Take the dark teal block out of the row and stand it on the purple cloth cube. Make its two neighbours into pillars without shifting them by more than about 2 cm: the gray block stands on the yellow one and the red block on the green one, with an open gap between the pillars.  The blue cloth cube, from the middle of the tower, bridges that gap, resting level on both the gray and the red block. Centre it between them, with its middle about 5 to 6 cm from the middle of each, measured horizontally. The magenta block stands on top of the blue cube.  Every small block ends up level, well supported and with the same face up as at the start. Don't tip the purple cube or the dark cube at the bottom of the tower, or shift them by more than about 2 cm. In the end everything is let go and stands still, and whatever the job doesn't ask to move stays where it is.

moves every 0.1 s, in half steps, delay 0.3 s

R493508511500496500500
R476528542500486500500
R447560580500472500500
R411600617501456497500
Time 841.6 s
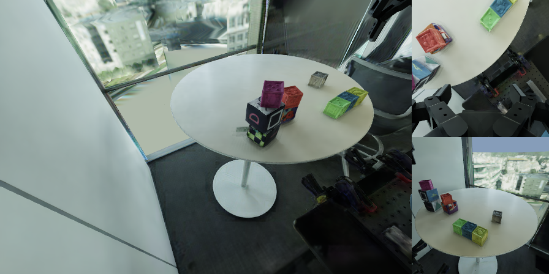C546 R595539347498600500596501472085

R376642640501444497500
R349676645501436497500
R374646609501448497500
R368654592501450497500
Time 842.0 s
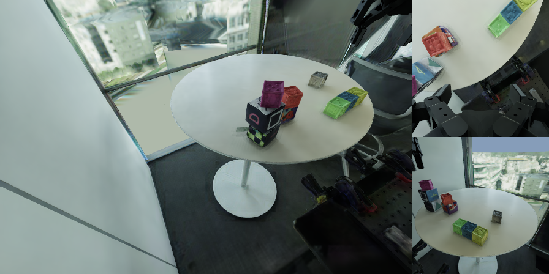C546 R588547358499600500599501484085

R377646568501456497500
R395626550500462500500
R423592531500474500500
R452558517500484500500
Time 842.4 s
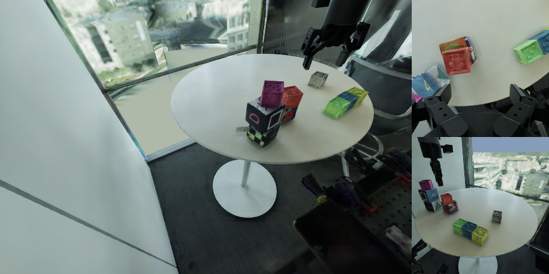C546 R572566372500600500600500507085

R474532506500490500500
R487518501
R493510500
R496508498
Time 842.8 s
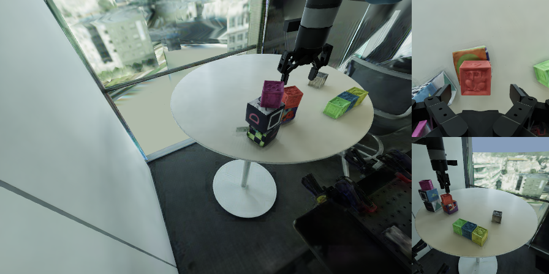C546 R564575376500600500599500517085

R499506498
R501504497
R501502497
hold
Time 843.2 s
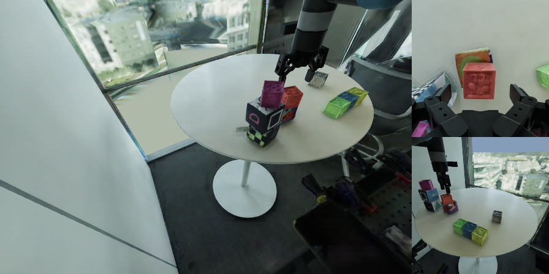C546 R562577376500600501598500519085

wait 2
R500508496499502498487
R499516494500504500487
R499524494500504500487
R498530497
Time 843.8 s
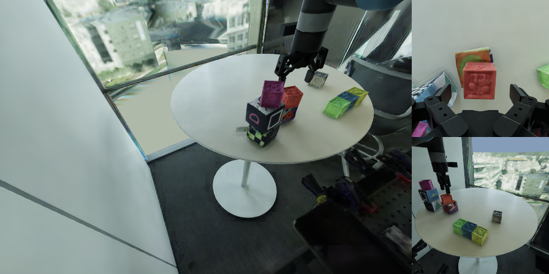C546 R562577376500600500598500519085

R499534498500502500495
R497534499
R498536501
R498536501
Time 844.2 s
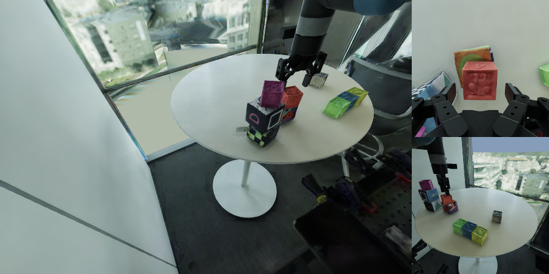C546 R562580375500600500598500517072

R498536501
R500536500
R500530500
R501526502
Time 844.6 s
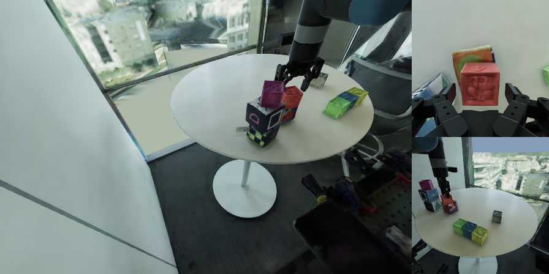C546 R562584375500600500598500517072

R499516503500500500460
R499508503500500500460
R499500503500500500460
R499496503
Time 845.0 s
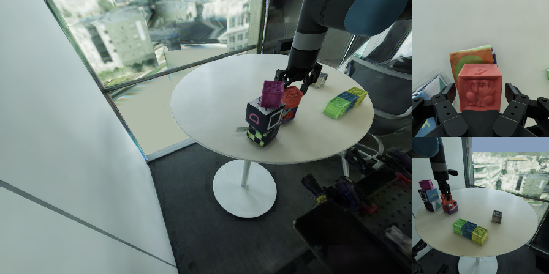C546 R562588375500600500598500517072

R501476502500502500460
R504458502500504500460
R524440505501510502460
R545428509503516501460
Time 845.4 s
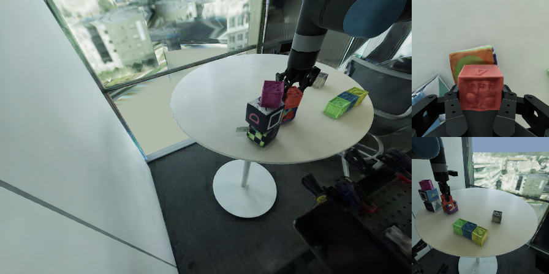C546 R562588375500600499598500517046

R550434510503518501460
R553442511503516501490
R538458510503512501490
R527470510503508501490
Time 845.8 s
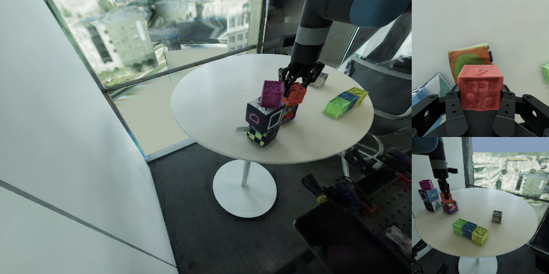C546 R565583375500600499599500513046

R517480509
R510486508
R504488507
R503490505
